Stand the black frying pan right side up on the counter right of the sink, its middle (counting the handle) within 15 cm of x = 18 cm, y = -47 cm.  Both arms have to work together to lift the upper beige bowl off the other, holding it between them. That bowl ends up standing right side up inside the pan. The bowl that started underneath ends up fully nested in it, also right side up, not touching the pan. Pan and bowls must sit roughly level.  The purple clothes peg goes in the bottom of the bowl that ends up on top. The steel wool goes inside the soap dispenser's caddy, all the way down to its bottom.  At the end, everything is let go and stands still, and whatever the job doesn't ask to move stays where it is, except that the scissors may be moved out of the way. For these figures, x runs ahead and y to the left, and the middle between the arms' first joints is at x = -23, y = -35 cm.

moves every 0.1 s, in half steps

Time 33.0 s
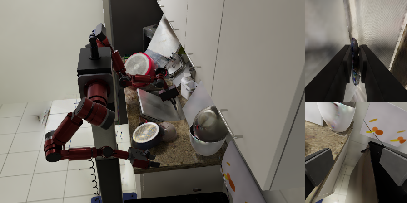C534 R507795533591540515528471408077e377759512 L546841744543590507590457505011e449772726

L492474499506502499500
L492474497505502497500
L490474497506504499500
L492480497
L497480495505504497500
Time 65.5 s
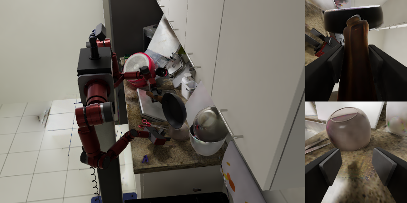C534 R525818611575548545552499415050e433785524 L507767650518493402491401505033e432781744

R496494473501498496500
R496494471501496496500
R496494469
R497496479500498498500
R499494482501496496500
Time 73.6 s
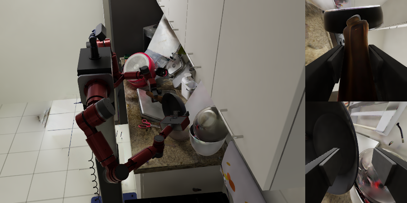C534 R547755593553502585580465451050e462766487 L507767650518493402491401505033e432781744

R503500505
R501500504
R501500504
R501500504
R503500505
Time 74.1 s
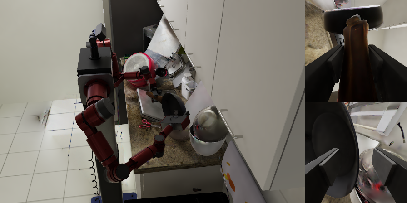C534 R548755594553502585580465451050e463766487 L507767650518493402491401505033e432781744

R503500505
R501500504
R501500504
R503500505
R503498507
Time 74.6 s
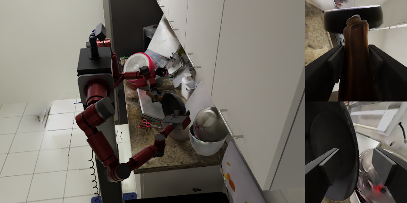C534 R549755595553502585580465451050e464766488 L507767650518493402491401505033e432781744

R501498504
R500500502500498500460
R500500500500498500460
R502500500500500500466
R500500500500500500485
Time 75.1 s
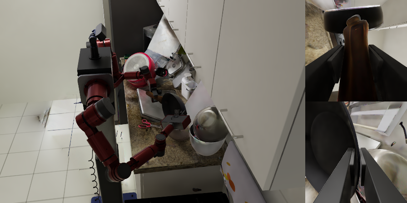C534 R549755596552502585581466452006e464766489 L507767650518493402491401505033e432781744

R500500500500500500495
R500500500500500500494
R500500500500500500494
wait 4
L500500500500500500528
L500500500500500500528
L500500500502500500521
hold
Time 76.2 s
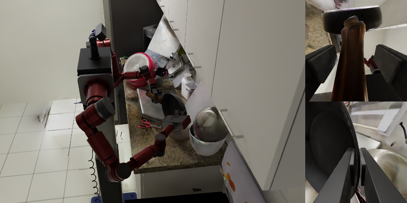C534 R549755596552502585580465452006e464766489 L507767650518494402491401504060e433781745

hold
hold
hold
L507502509
L513502518
L517500521
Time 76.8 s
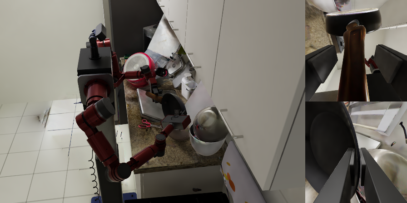C534 R549755596552502585581465452006e464766488 L509767652518494402491401504060e434780745

L517500523
L517502523
L517502521
R496512501499502506495 L513500518
R491522503498506512495 L512500514
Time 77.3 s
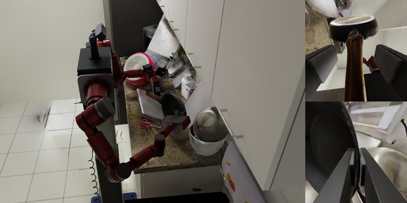C534 R548757596553504585581468451006e464765488 L513767658518494402491401504060e436779747

R490526502498506514495 L510500514
R488526502498506514495 L510500514
R490526502496506514495 L510502514
R490526502496506512495 L511504510503500494500
R490526502496506512495 L511506506507500491500
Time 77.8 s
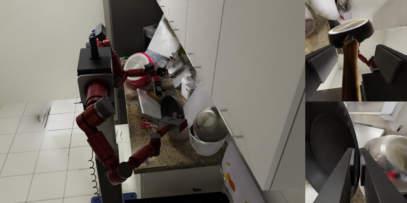C534 R546764597557513581581478446006e467760484 L515768661518495402488401503060e438778748

R487526504498504514495 L510506503510502489500
R490524502498504514495 L510508503510502487500
R490526502498506514495 L510508503510500489500
R494514501497504506495 L506504503507500495500
R494514501497504508495 L506502503507502493500
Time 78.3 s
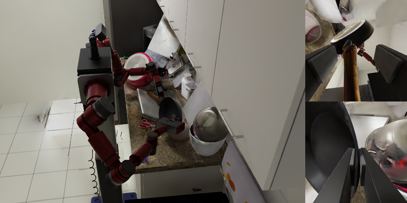C534 R543770597559521578581486442006e470755482 L517770661517502401480402495060e441776749

R491522503498506512494 L508506503508502489500
R489524504498504512494 L510508503510502489500
R488526502498504514495 L510508503510502489500
R490526502498506514494 L510506503510502487500
R490524502496506514494 L510506503510502489500
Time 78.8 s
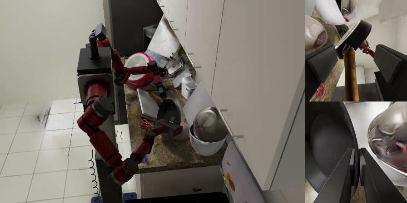C534 R541777598560531574578495438006e474752482 L519772662515508402469406487060e444773750

R487524504496506514495 L509506505510502489500
R490524502498506514494 L509508505510502487500
R487524504498504514494 L510508503510500487500
R489522504498504512495 L510506503510500489500
R488522502498506514495 L509508505510502489500
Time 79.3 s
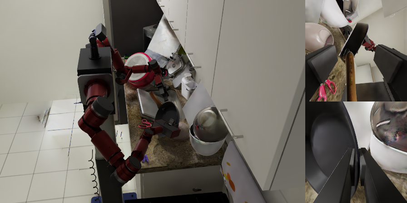C534 R538784598560541569574504433006e477750483 L522774663515515402459411479060e447771751

R486524500496506516494 L511508506512502488500
R486522502496504516494 L512508504512502486500
R486522502498504516494 L512508504512502486500
R492514501499502510494 L508506503507502491500
R490514499496502512494 L507506505507502491500
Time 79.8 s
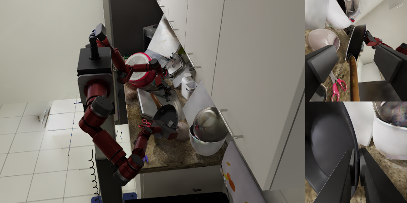C534 R535790598556551565570513430006e480749485 L524776664516523404449418472060e450769752

R485520494495504518495 L511508506512502488500
R484520496495504519495e503502505 L513510506515502484500
R486516496496504516495e499508506 L512508504512502486500
R482514495497504518494 L512508504512502488500
R481518489495504519494 L513510506513502484500
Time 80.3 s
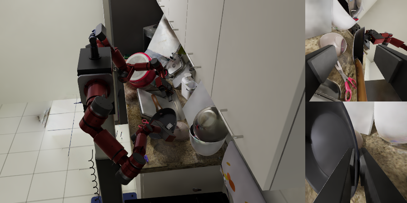C534 R530796596549563561563522426006e482748486 L528779666518532407438430464060e452767753

R484516487495502519495 L515510506515502482500
R489510492496500516495 L509508505512502490500
R491508491496502514494e495510503 L509506505510502489500
R483514489495502519495e493516505 L513510506513502484500
R477518491494502523495 L515512506515502482500
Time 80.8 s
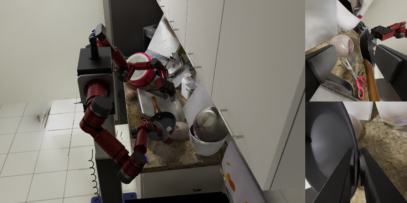C534 R526800592537574556557530423006e483747487 L531781667521540411429444458060e454765753

R489508492496502514494 L510508503510502487500
R489508492496502514494e497510506 L510506503510502489500
R483516489495502519494e495514507 L513510506514502486500
R479516491497502522494 L513510506515504482500
R487510492496502514494 L509506505510502487500
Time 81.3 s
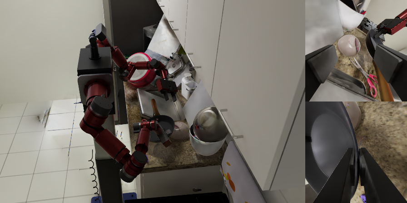C534 R521804589525581552549536420006e484747488 L534784669525547415421458454060e455764754

R491508491496502514494 L511508506510502489500
R483514489495502519494e497518510 L513510506515502484500
R484514487495502521494e492524513 L513510506515502482500
R484512496498500516495 L508508503510502489500
R491514495499500510495 L508506503507502491500
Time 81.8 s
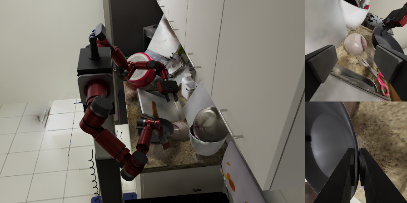C534 R518807587513587548541540418006e484749490 L537786670529552420416473452060e456763754

R487520492496502512495 L510506503510502489500
R485522492496502514495e492520511 L510506503510502489500
R487520494498500514495e490522511 L510506503508502489500
R484520496498500512494 L508506503507500491500
R491514495497500508494 L506504503507500493500
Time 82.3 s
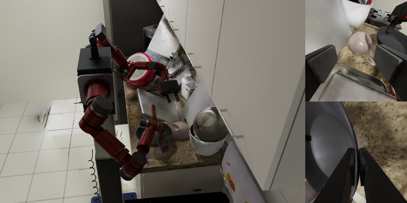C534 R514813584503589546534542416006e483752491 L539788671533556424414485452060e457763754

R494514497 L504504503505502495500
R496516499 L504504503505502495500
R494516499 L504504503505500495500
R494514499 L504502501505500495500
R496514499e489516504 L502502500
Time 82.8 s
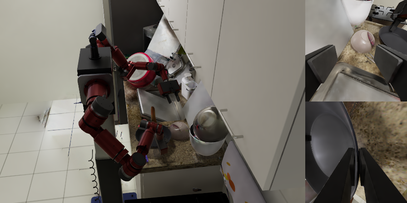C534 R513816584503589545533542416006e482753491 L540789672535557426413491452060e457763754

R496512499500498502495e489516504 L502502500503500496500
R494510501 L504502503
R496510499 L502502502502500498500
R498510500 L502502500503500496500
R498508500 L502500500
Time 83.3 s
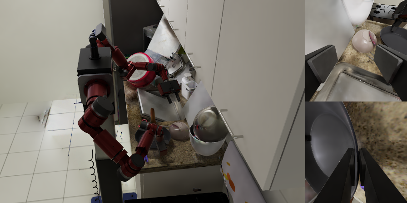C534 R512819584501589545533542416006e480755492 L541789672537558427413495452060e457763754

R498506500 L502502500502502498500
R498506500
R498506500 L502500500
R498506500 L502500500502500498500
R498506500
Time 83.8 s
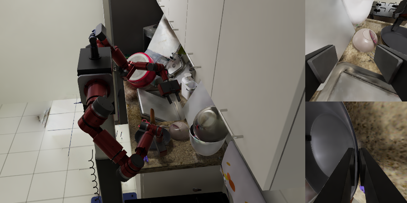C534 R511820584501589545533542416006e480756492 L541790672537559428412496452060e457762754

R498506500 L500500500
R498504500 L502500500500500498500
R498504500
R500504500 L500502502503500496500
R500506500500500500494 L500502502
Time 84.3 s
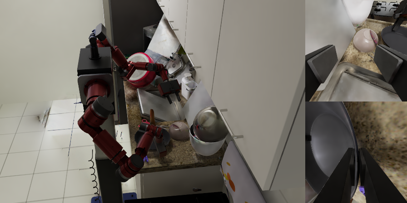C534 R511822584501589545533542415006e479756492 L542790672538558428412498452060e457763754

R498506500 L502502500
R498504500
R498504500 L502500500503500496500
R498504500
hold
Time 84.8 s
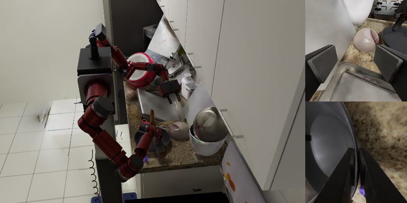C534 R511823584501589545532543415006e479756492 L542790672538559429412500452060e457763754

hold
hold
hold
R500500500500498500519
R500500500500498502519
R502500500500500500509
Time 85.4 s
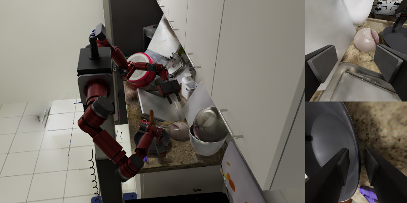C534 R511823584501589545533543416024e479756492 L542790672539559429412500452060e457763754

hold
hold
hold
R501490494
R501478490
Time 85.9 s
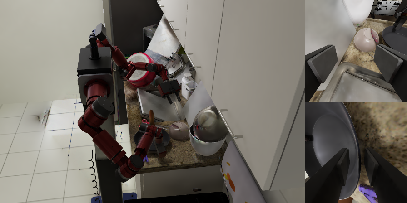C534 R511821583501589545533543416024e479756491 L542790672539559429412500452060e457763754

R502474488
R502474488
R502474488
R501484492
R510486501499502494475
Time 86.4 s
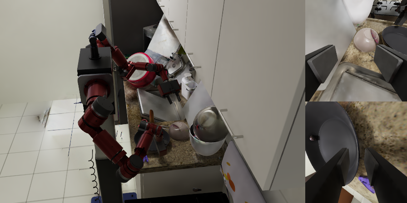C534 R511815581502589545533542415016e479754489 L542790672539559429412500452060e457763754

R517482509500504488475
R519480511502504486491e491514505
R517482511502504488500e491516507
R514482512502504488500
R509488507501502492500
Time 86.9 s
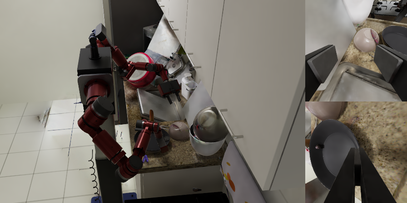C534 R516811583514588545534539414000e478756490 L542790672539559429412500452060e457763754

R511490510501502492500
R518488515500504488500
R518488517500504486500
R518488517502504486500e489522517
R518488517502504486500e487524518
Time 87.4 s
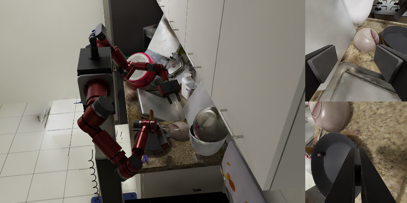C534 R521807586526585545536535413000e478759493 L542790672539559429412500452060e457763754

R508492513501502492500
R510494512501502492500
R520494517502504488500
R519494519502504486500
R517494519500504486500
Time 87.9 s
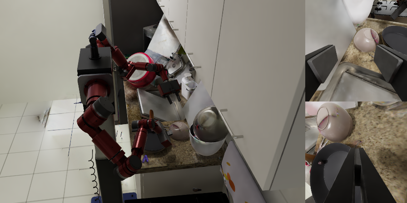C534 R526805590537581545537532412000e477762496 L542790672539559429412500452060e456763754

R517494519500506486500e488524525
R510496514501502492500e487522518
R504502513503502496500 L497510493500502498500
R512502514501504492500 L494518487501502496500
R512502516501502492500 L492522483501502496500
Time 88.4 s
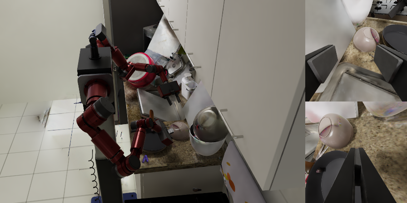C534 R530805593546577544536529411000e475766501 L541792671539558429412502453060e456764753

R512502516501502492500 L492522483501502494500
R514502514499504490500 L492522483503502494500
R512502516499502490500 L490524482503504496500
R510504516501502492500 L490522482501504496500
R512506514501502494500e487516518 L492522483501502496500
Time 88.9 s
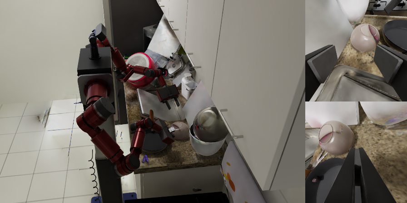C534 R534805597553573543537526411000e474768504 L540798666540557429411507455060e453767751

R512506516501502492500e487516518 L492522483501502496500
R510506518501504492500 L490522482501502494500
R510508514501502494500 L490522482501502494500
R512506516501502492500 L490522482501504496500
R512506514501504492500 L492522483503502496500
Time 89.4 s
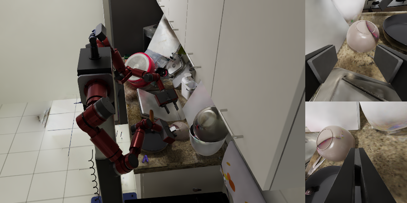C534 R537806601560568542536524410000e472771509 L538804662542556429410512457060e451770748

R510508516501502494500 L492522483503502496500
R510510514501502494500 L493522481501502496500
R512510514501502494500 L494522483501502496500
R512512512501502496500 L492522483501502496500
R512510512501502496500 L494522485501502496500
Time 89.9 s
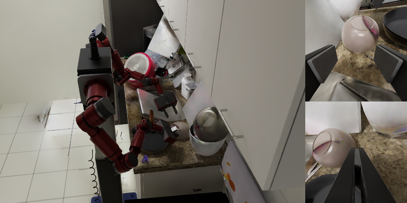C534 R541809604564565541535522409000e471773512 L536809658543555428410516459060e449773745

R510510512499500494500 L494520485501502496500
R509510509 L496518485501502496500
R509508509501502496500 L496516487
R509506507 L496514489500502498500
R505508507 L499514490
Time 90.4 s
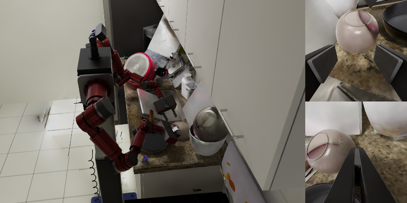C534 R543811606567562540536521409000e471773515 L535814654543554428410519460060e448774742

R507508507500500498500 L501512492
R507508507 L503510492502500498500
R505508505500502498500 L503508494e496504485
R505506505 L501508494
R503506505 L501508494
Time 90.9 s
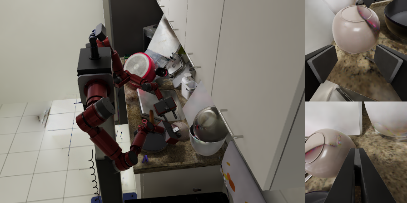C534 R545813607568561540535520409000e471774517 L536816653544554428410520460060e447775740

R505504505 L501508494
R505504505500500498500 L503506494500502498500
R503504505 L503506496
R502504502 L502504498
R504504503 L501504496
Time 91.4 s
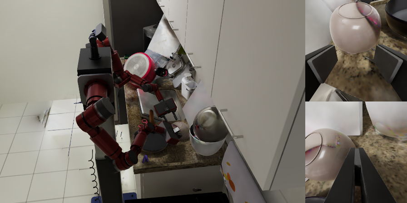C534 R546814608569560540535520409000e471774517 L536818652544554428410521461060e448774739

R504504503500500498500 L501504496
R502502502 L501502496
R501504504 L502502498
R501504504 L502504498
R502502502 L503504496
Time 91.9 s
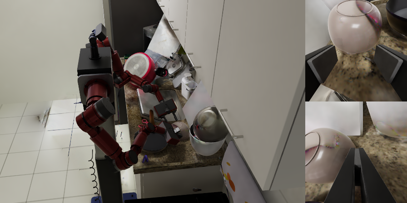C534 R547815609569560540536520409000e471774518 L537819651544554428410521461060e448774738

R502502502 L501504496
R504502503500502498500 L501502496
R504502503 L500502498
R501504504 L502504498
R501504504 L503504496
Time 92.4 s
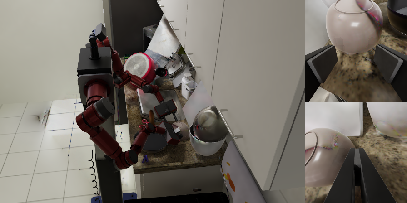C534 R548816609570559539535519408000e471774519 L537820651544554428410521461060e449774737

Le495504491
hold
hold
hold
hold
R502500502 L501500496
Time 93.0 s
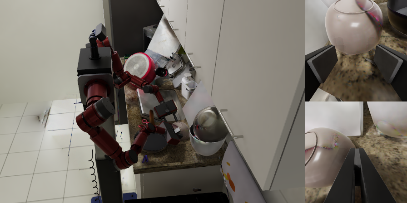C534 R548816609570559539535519408000e471774519 L537820650544554428410521461060e448775736

R503500507 L503500492
R503500507 L503502492
R503502507 L503500492502500498500
R503502507 L503500492
R503500507 L501500492
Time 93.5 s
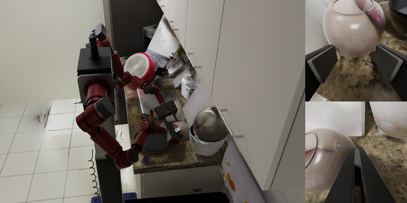C534 R549816611570559539535519408000e471774521 L538820648544555429410522461060e449774734

R503500505 L503500494
R501500504 L503500494
R501502504 L503500494
R501502504 L501500494
hold
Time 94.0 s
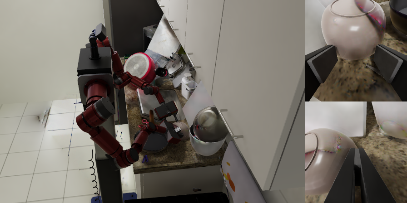C534 R549816612570559539535519408000e472774522 L538820647544555429410522461060e449774733

R501500504 L500500498
R501500504 L502500498
R499500504 L503500496
R499500504
R499500504
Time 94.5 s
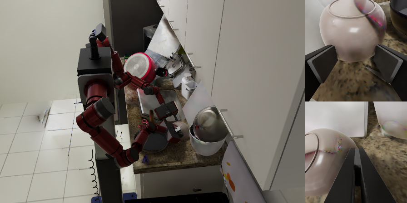C534 R549816613570559539535519408000e472774523 L538820646544555429410522461060e450774732

R499500504 L500500498
R499500504
R499500506 L501500496
R499500506
R499500506
